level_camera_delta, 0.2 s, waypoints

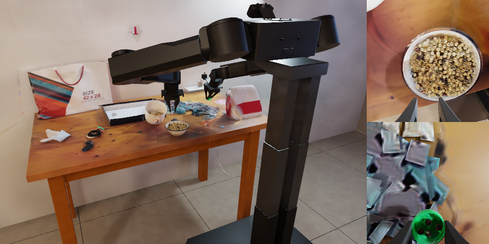R 152 529 1586, -24 92 31, 80 0 60, 28. L -52 473 1233, -1 100 7, 100 0 9, 18. Camera 598, 0 40 92, 100 0 0

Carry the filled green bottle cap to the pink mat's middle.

R526492530501504500496 L500500500500500500502
